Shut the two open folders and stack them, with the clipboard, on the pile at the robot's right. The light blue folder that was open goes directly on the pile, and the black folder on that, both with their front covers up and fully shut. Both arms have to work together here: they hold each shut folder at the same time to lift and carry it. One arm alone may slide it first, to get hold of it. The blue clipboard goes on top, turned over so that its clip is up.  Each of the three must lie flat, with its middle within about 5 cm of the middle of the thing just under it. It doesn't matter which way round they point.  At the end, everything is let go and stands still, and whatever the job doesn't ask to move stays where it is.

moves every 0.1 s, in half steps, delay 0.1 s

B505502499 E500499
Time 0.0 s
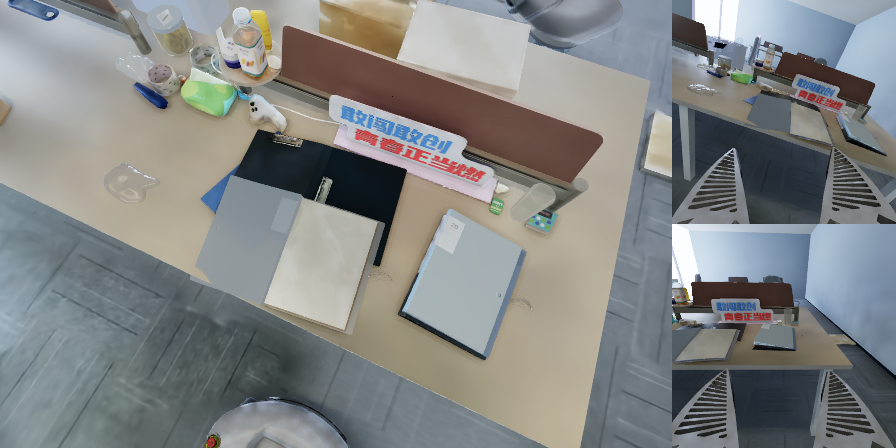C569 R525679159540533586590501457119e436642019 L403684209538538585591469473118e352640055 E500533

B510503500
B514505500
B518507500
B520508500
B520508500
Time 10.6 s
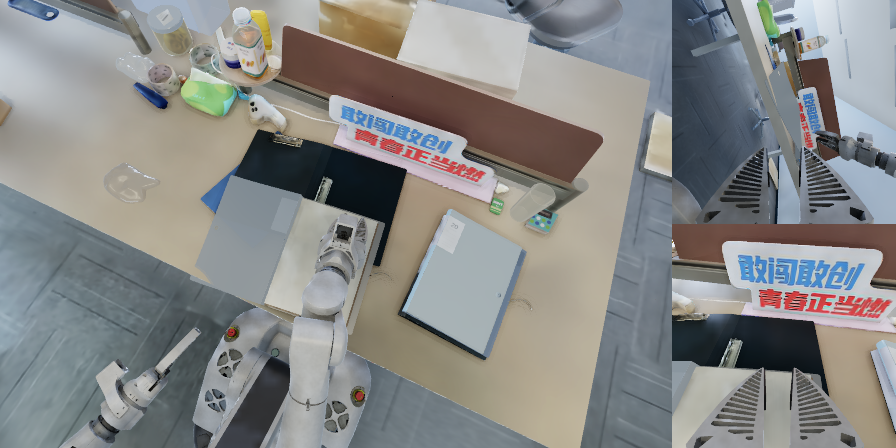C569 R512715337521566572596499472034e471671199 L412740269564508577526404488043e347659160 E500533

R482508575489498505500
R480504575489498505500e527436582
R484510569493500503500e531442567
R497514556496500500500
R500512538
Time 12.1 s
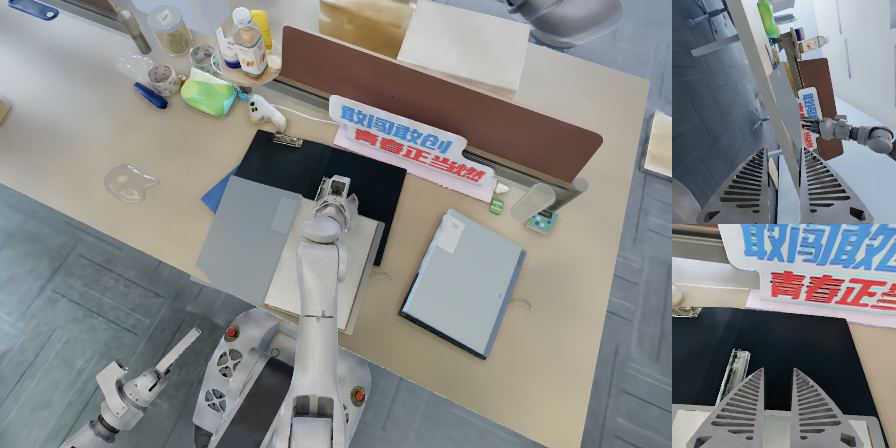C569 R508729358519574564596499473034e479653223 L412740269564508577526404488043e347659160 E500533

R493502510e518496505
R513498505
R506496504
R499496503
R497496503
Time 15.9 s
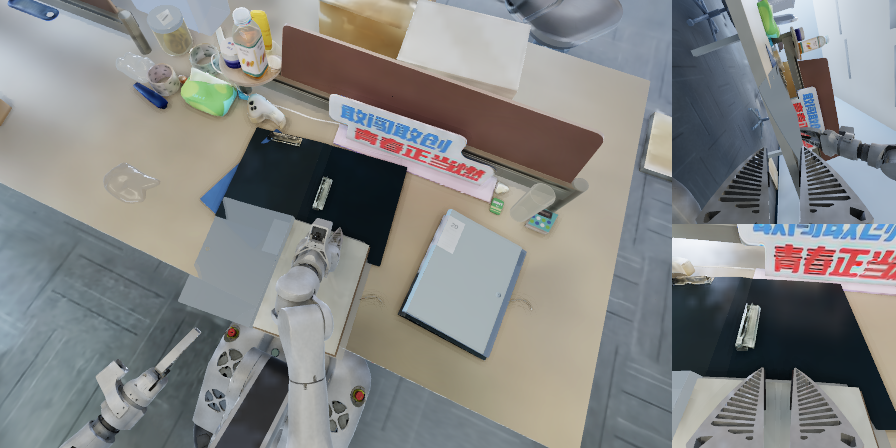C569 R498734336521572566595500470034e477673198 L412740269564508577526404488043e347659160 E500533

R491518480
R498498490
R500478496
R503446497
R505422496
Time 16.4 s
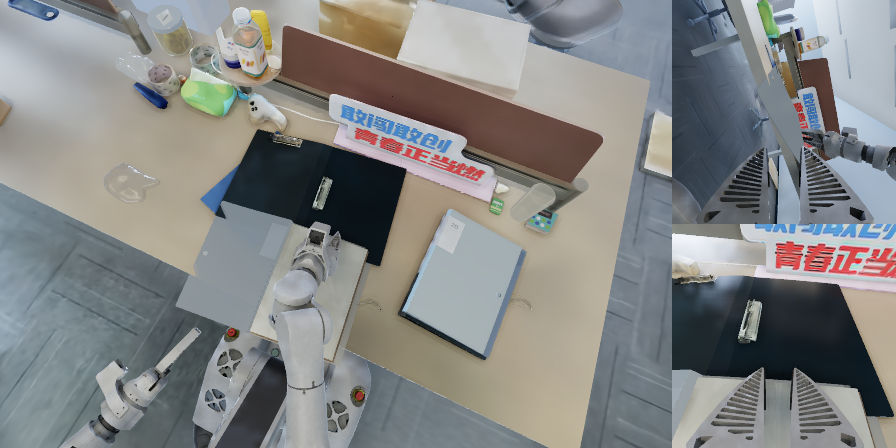C569 R497733332520573565596500471034e477674197 L412740269564508577526404488043e347659160 E500533

R501446497
R497482499e507498506
Re510502502
R506500499
hold
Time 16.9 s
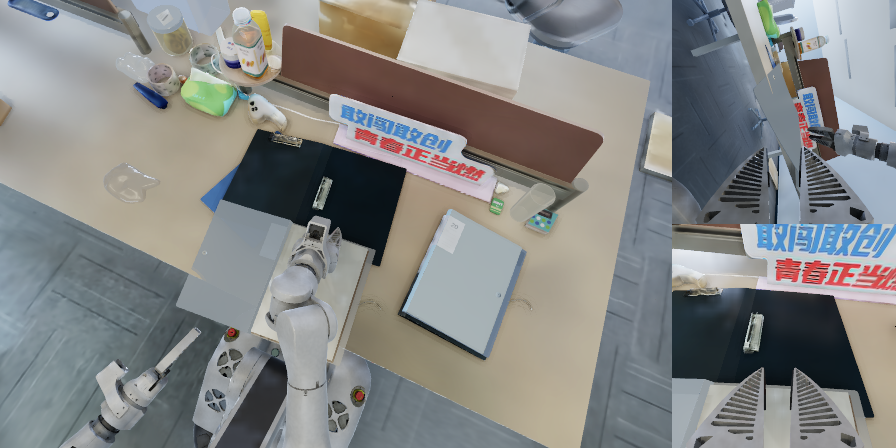C569 R497723332520573565596500471034e476672199 L412740269564508577526404488043e347659160 E500533

hold
R504496489503502503510 L507504506
R504492480507504506510 L513508514
R506492460512504512506 L527510529
R503488444515506517500 L536512541
R509488430517508518500 L541504547501502502500
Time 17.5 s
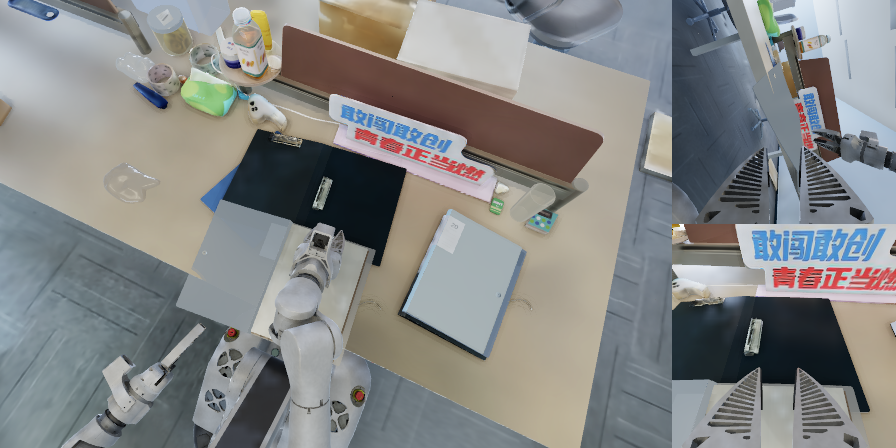C569 R498719328517570570595507469043e476676192 L415741273563507577525404488043e348661162 E500533

R505486425520506519500e508536388 L542498549502502504500
R506488422520506519500 L537482538507502510500
R511488422519508518500 L527472525510502517500
R506488422517508518500 L511464510514504526500
R503488421518508520500 L504460498518504534500
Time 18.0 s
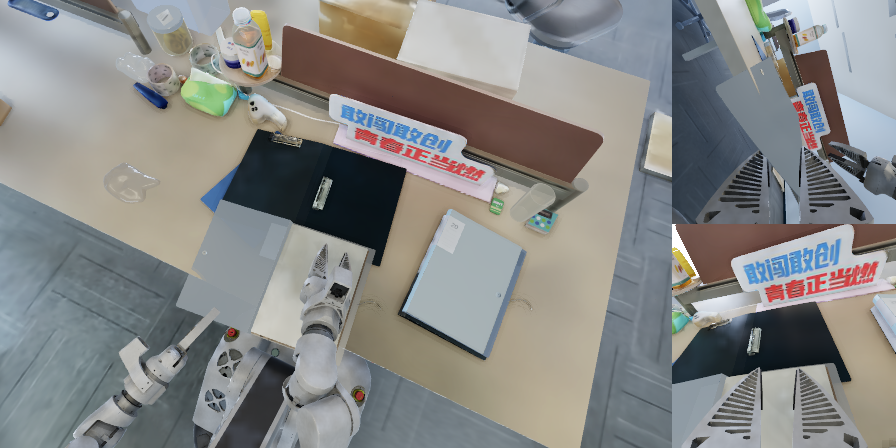C569 R500713314512559580591526467043e477683169 L423739281564509577532406484043e351664165 E500533

R504486423520506519500 L500458491520504535500
R504488423520506519500 L501456488520506535500
R502492422518506520500 L508458488520506535500
R499498421517506523500 L509458487520506535500
R493510422514506526500 L513460485520506533500
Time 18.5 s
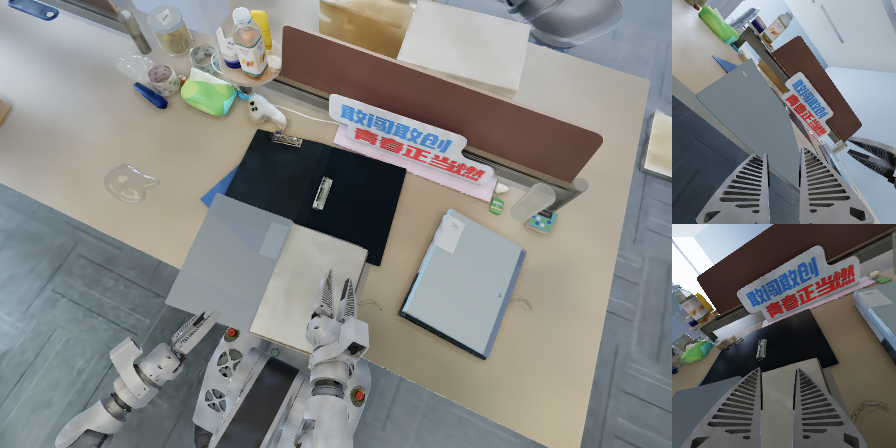C569 R502707295508543590581550469043e473680139 L425727280564515575558426466043e348656156 E500533

R488520422512504530500 L516460486521506532500
R485528423511502533500 L519462485522506534500
R485532423511502534500 L521464484522506534500
R485534423511502534500 L524466485523508531500e488478488
R486534423511502534500 L526468484523508531500e488480492
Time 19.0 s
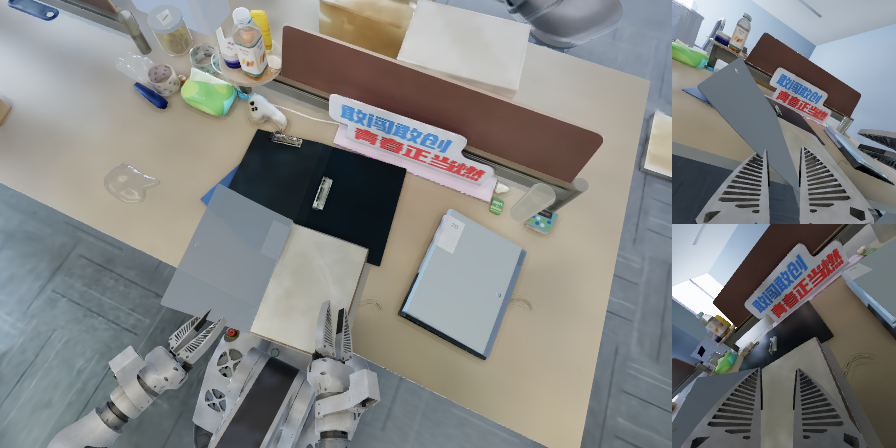C569 R499710279499531595564573477043e466670120 L430718276563520575573454450043e348650151 E500533

R486534423511502534500 L531470481523508531500
R487534424511502533500 L535472481525508530500
R487534424511502533500 L536478483525510530500
R488532426511502533500 L535480486526510528500
R489534428509502533500 L538482487528510527500
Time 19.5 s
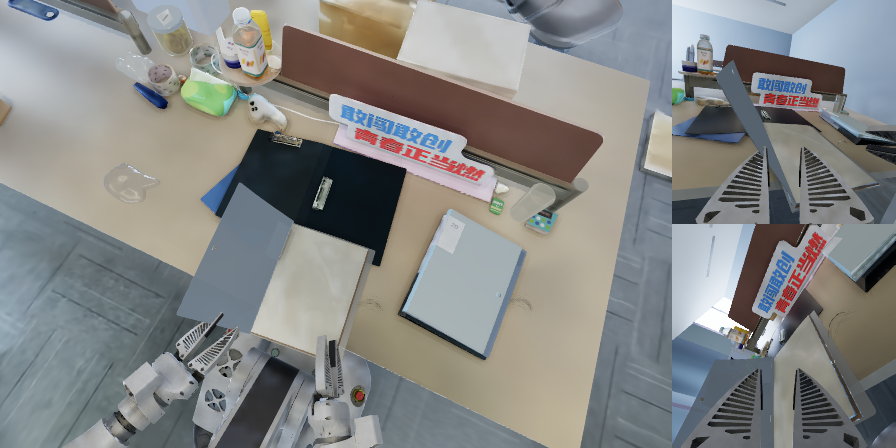C569 R495715263493519598543589486043e463663111 L438713272564521574577484438043e347647149 E500533

R488534431509502533500 L540486486528510527500
R486546440508498532500 L541492490527512525500
R485556449506494528500 L542494491527514525500
R489560466507490525500 L545498492529514524500
R488564475507490525500 L546502494531512523500
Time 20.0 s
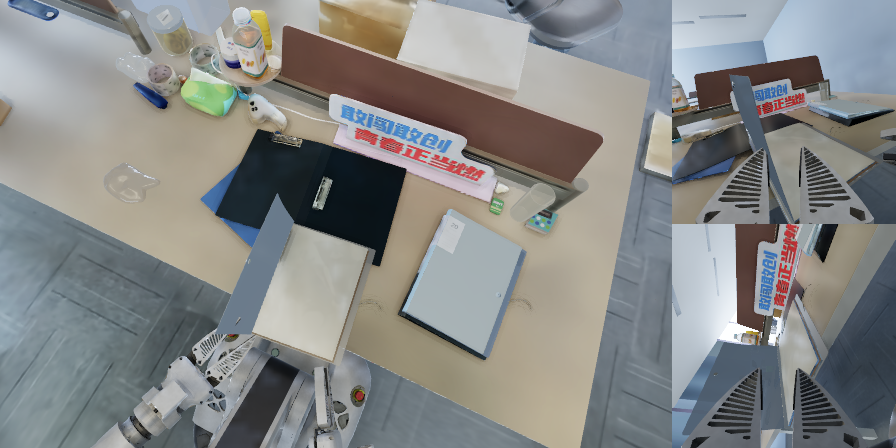C569 R491726247487507599514599495043e465663110 L450709269567519571568521430043e348650151 E500533

R491554484506490522500 L546508494530512522500
R493544490504492518500 L545510492530512522500
R497524497502496510500 L542514491532512521500
R497510503 L541518490533512520500e499532536
R497502503 L539522489533512520500
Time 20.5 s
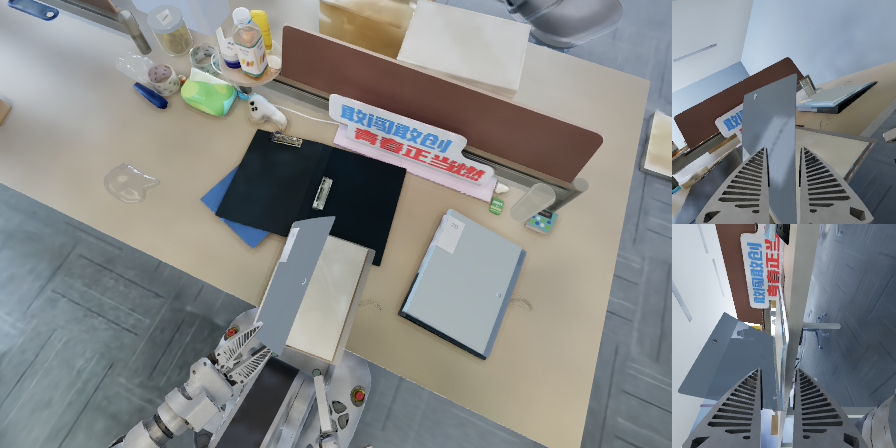C569 R489737243481501598501600499043e472670117 L460712267571515569555549433043e350656155 E500533

R497500503 L538524487533512520500
R496500506 L535528490534510517500
R496500506 L533530491534510517500
R495502504 L529534491534510517500
R495504504 L525538493536508516500
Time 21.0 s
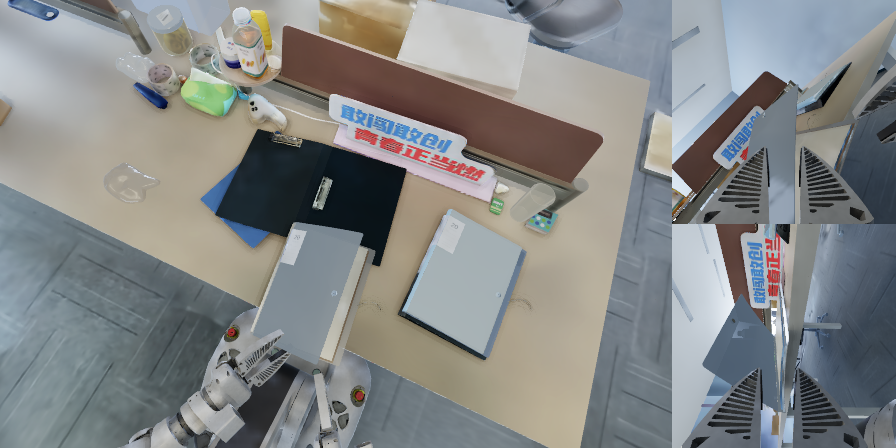C569 R489737244481501598501600499043e472671118 L471719263576506564537578449043e351665165 E500533

R495504504 L516540491535506519500
R496502506 L509538487535506519500
R495502504 L496528473533504520500
R495502504 L486522465532502521500
R494502505 L466518474524500520500
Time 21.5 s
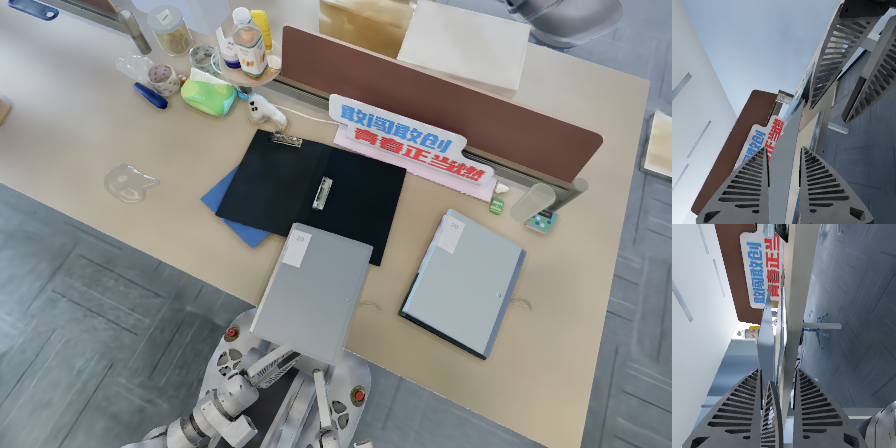C569 R489737245481501598500600499043e472671119 L474726257580499561521594474043e352670173 E500533

R494504507 L450520488521498517500
R496504506 L440518508517498514500
R497502503 L435522521515500513500
R495502504 L430522526515500513500
R495502504 L432522525517500512500
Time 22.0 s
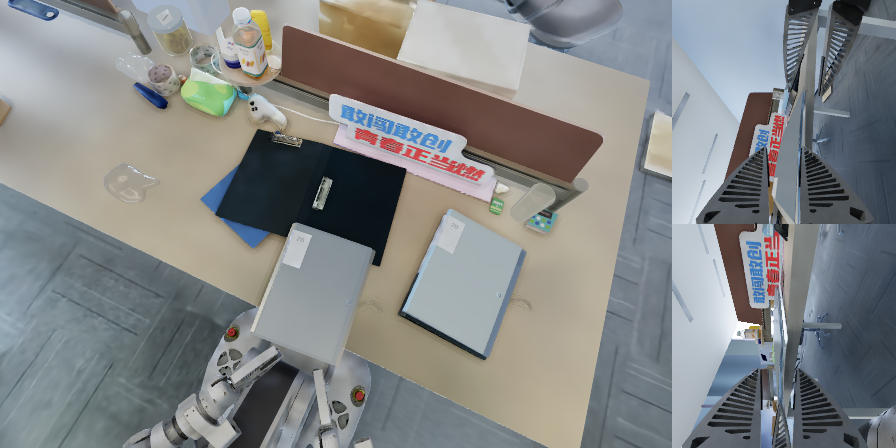C569 R488737246481501598500600499043e472672120 L462730257579500561509599489043e347667174 E500533

R496502506 L437520527514500511500e469496532
R496504506 L445518528514502511500e471496533
R495504504 L465508519510502507500
R493502514 L485506520506500504500
R492502526 L498504525506500504500
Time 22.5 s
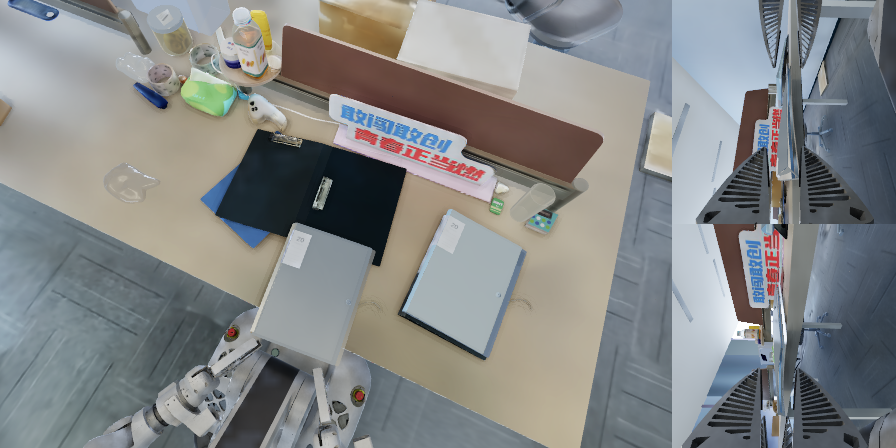C569 R488738248481501598500600499043e472672121 L450734262580500561502600498043e342667179 E500533

R492500535 L506502528506500504500
R491500533 L513500523
R491500528 L515500517
R495500522 L514500511
R495500518 L511500510
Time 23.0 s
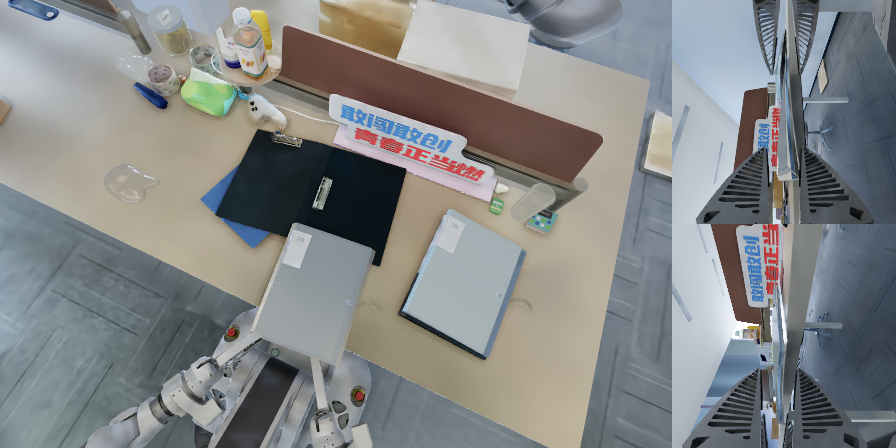C569 R486738254481501598500600499043e471674124 L453735267580499561501600500043e343669182 E500533

R494500511 L505502506
R496500511 L505502506
R496502511 L507502506
R495500513 L507500506
R494502511 L505500506
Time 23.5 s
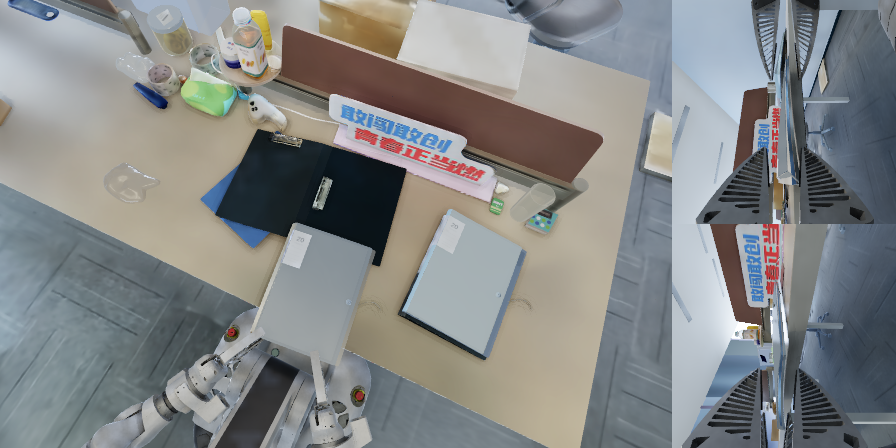C569 R486738257481501598500600499043e471675126 L454735269580499561501600500043e344670183 E500533

R494500511 L505500506
R496502506 L504500505
R496502502
hold
hold
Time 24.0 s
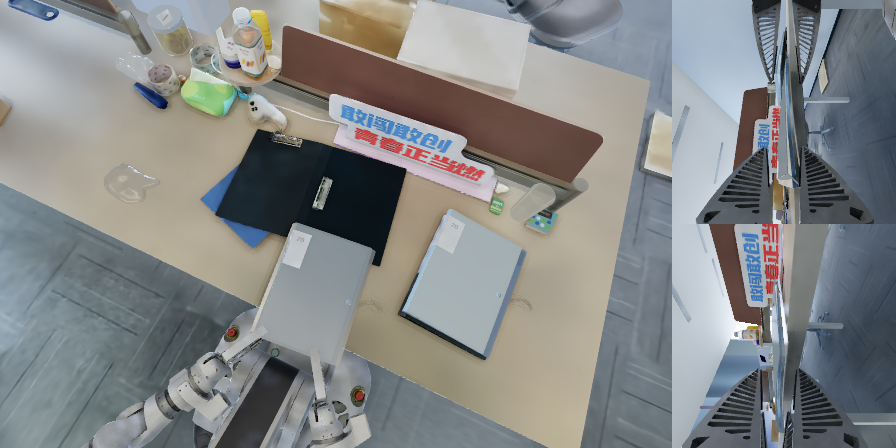C569 R486738259481501598500600499043e471675127 L456735270580499561501600500043e345670183 E500533

hold
hold
hold
hold
R499504498501500502460 L497504495500500500460
R498508496501500502460 L495508489500500500460
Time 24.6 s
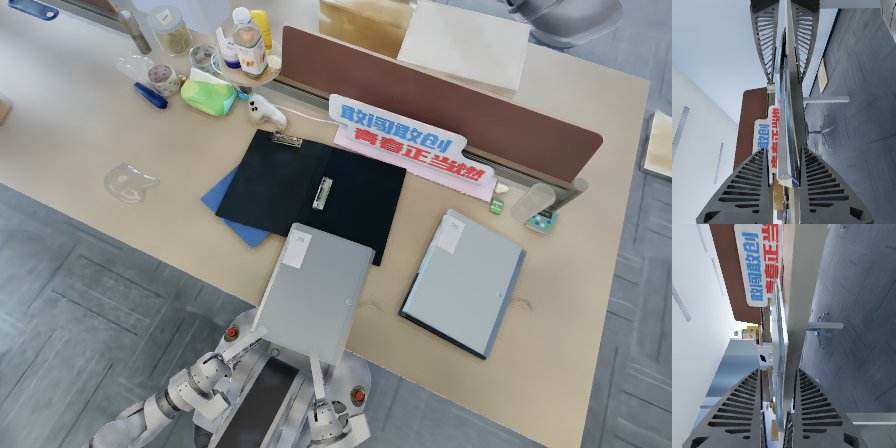C569 R485738259481501598500600499043e471675127 L456735270580499561500600501043e345670183 E500533

R499504498500500500476 L497504493500500500476
R501500502500500500491 L498500496500500500486
R503498501500500500491 L499498498500500500486
R503498501500500500491 L500498496500500500486
R503492501 L501492497
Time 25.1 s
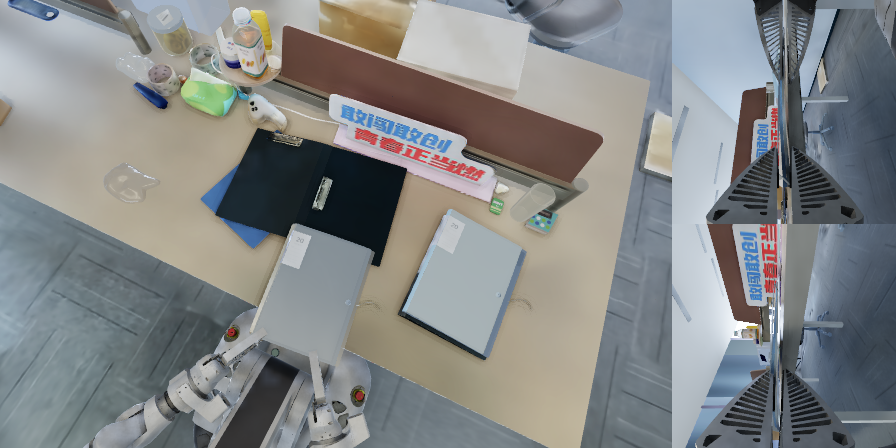C569 R485739258480501598499600499009e471675127 L455736269579500561500600501015e345670183 E500533

R503486501 L501486497
R508470498 L505470497
R511458499 L510456498
R519448498500502500492 L518444501501504497490
R525444497502504499492 L525440502501506497490
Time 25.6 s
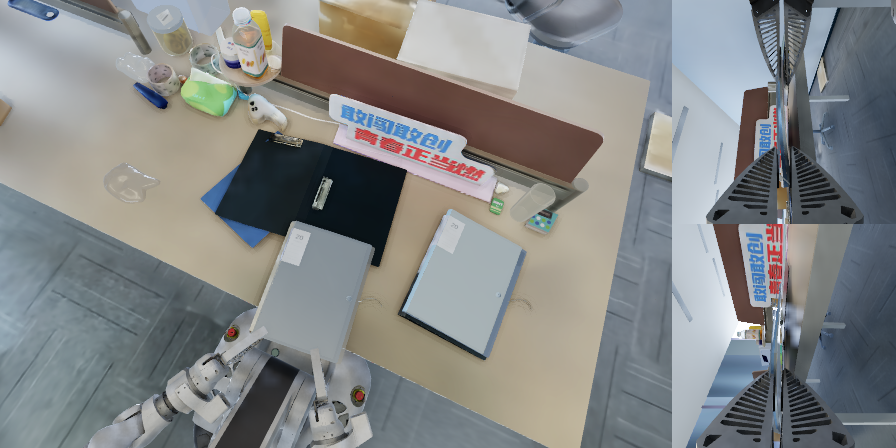C569 R487732260481500598500600500008e470674124 L457730269579500561499600501015e343668180 E500533

R527446496 L528442503501506497490
R526452499501504502492 L526446504
R519464498 L519458502
R514476498 L513468500501502497490
R507488497 L508482498e493498508
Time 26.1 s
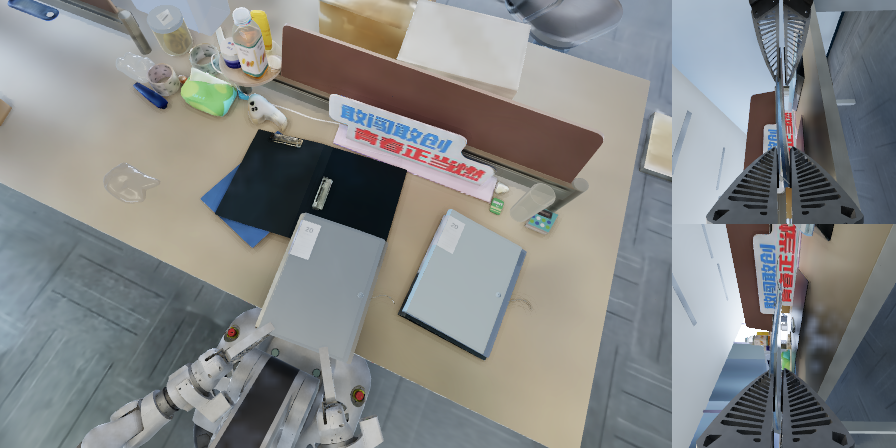C569 R492721260483499599500600501008e469671120 L462719270581499559500600502015e341666178 E500533

R505496496 L504490498
R503500497 L502492499
L502492499
L502492499
L502492499
L502494499
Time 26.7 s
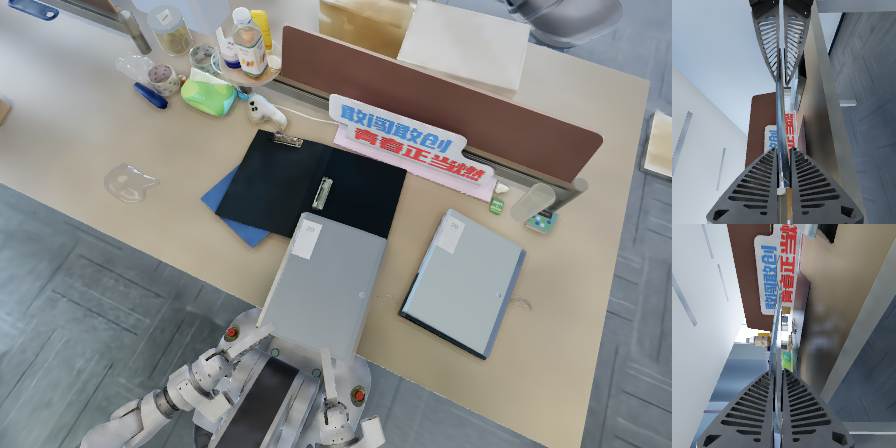C569 R493720260483499599500600501008e469671120 L463718270581499558500600502015e341666179 E500533

L500494500
L501496502
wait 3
R509500500499502498492 L508498503500502500490
R516500501499504498492 L519496507500504500490
R534500502500508500492 L536498512500508500490
R546500503500512500492 L551496516500510500490
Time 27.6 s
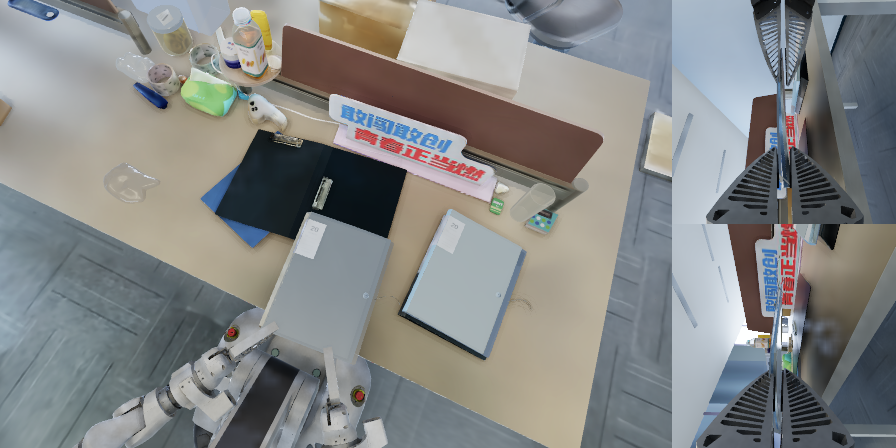C569 R494720260484499599500600501008e469671119 L465717271582499557501600501015e341667180 E500533

R555500505500514500492 L560496521501512502490
R559500508500514500492 L564494523501514502490
R560500510501514502492 L566494524501514502490
R561500509499514503492 L568494524501514502490
R561500509499516503492 L568494524502514504490
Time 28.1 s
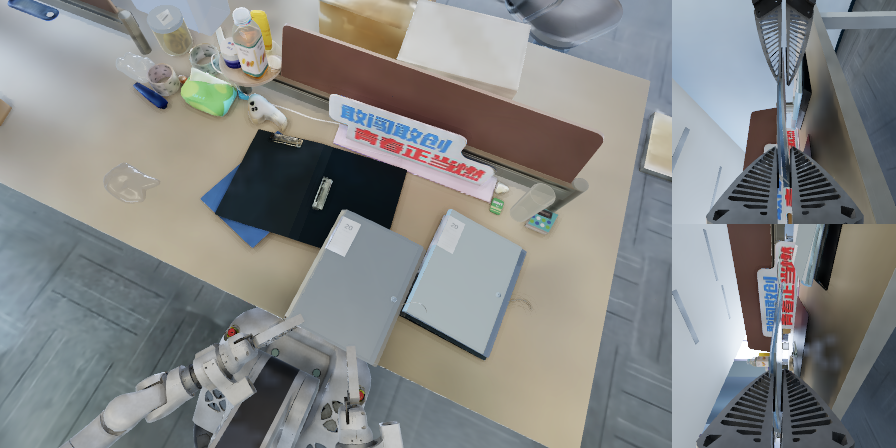C569 R509719261496499600499600501008e469672122 L481716275589500547500600501015e346673192 E500533

R560500510501516502492 L568494524502514504490
R560500510501514502492 L568496524502514504490
R561502509499514503492 L567496522502514504490
R560502510500514504492 L569496521502514504490
R560502510500516504492 L570496523500514504490
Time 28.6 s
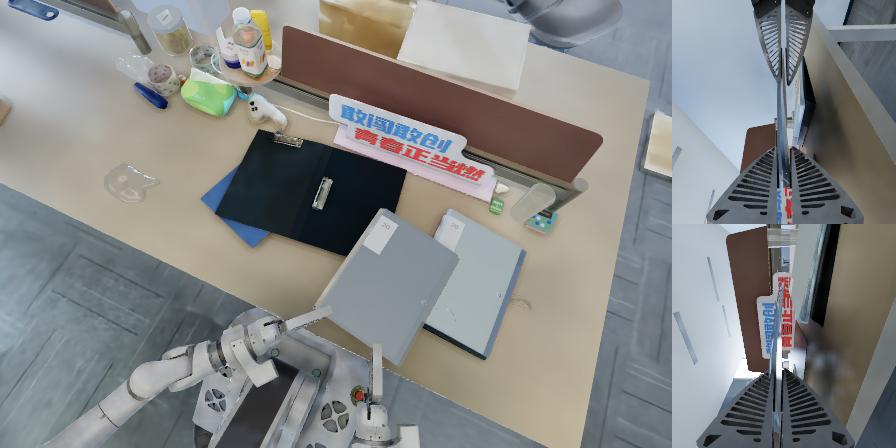C569 R524719262509500600496600501008e468674126 L498715280594502535497600502015e354678205 E500533

R560502510502516504492 L570496523501514506490
R560502510502514504492 L570494523503514505490
R560504510503514505492 L569496521503512505490
R560506510501514506492 L570498523503512505490
R558506511501516506492 L570498523503514505490e550494574
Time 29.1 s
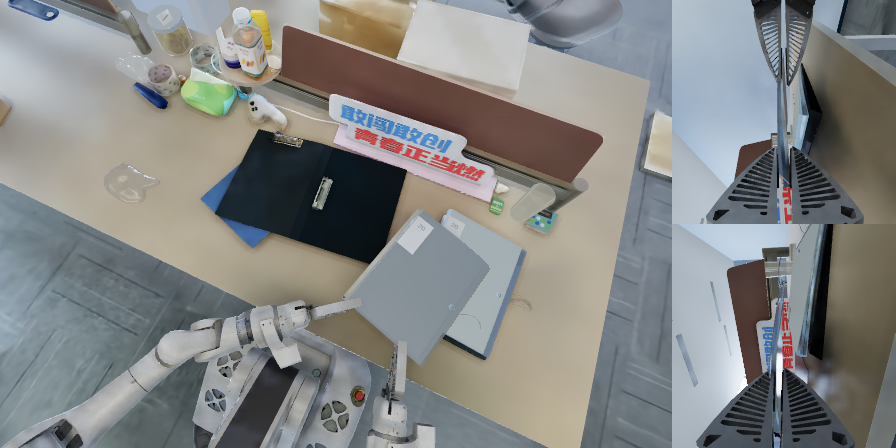C569 R537720263520499598492600502008e468676130 L513715283597506525493600503015e364681219 E500533

R558506511503516505492 L570496523503514507490e551490578
R558506511503514507492 L569498521502514510490
R556506512503514507492 L566498520502512508490
R535502510502510504492 L542496516502508504490
R530504508502508504492 L536498512502506504490
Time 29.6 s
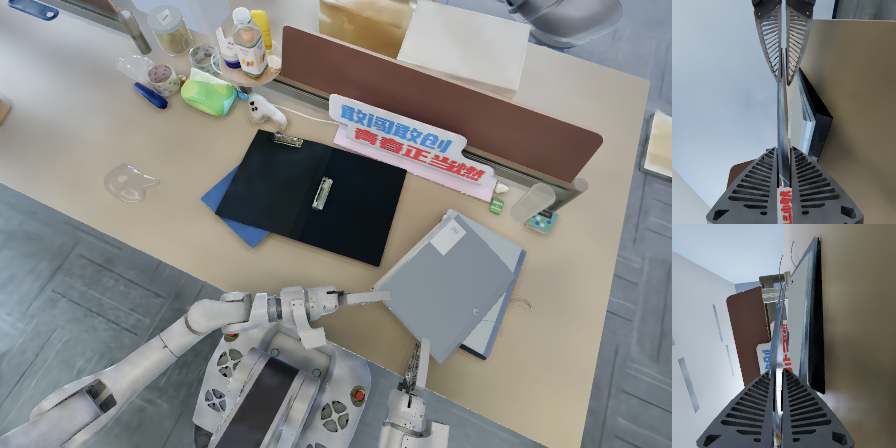C569 R551722265532500595486599505008e469679137 L531715288598512513487599505015e377678237 E500533

R531508505502508504492 L537502509503508505490
R531506505502508504492 L538500511504508505490
R522504505502506504492 L527500510503506503490
R518508505 L521504508
R515512504501504502492 L519508507502502504490
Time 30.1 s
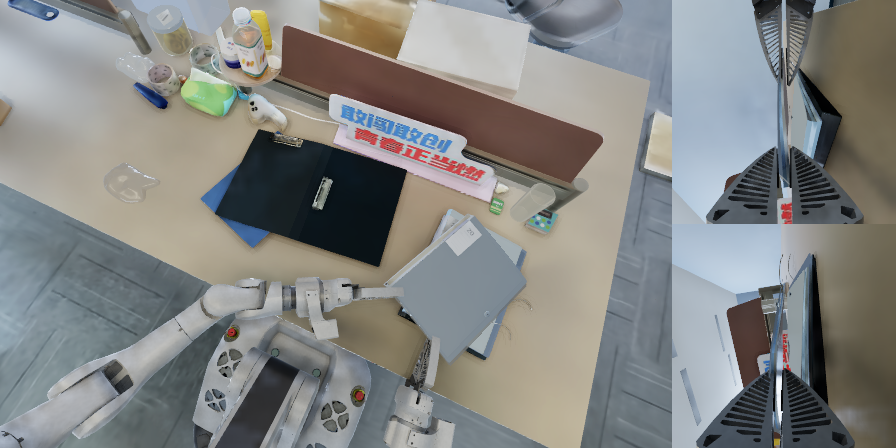C569 R557723265537499593484598507008e469680141 L538715289599514507485599507015e384675244 E500533

R513510505 L516506506
R511508506501504502492 L511506506501502502490
R511508504 L511506504
R508504503 L508502503
R505506502 L505504502
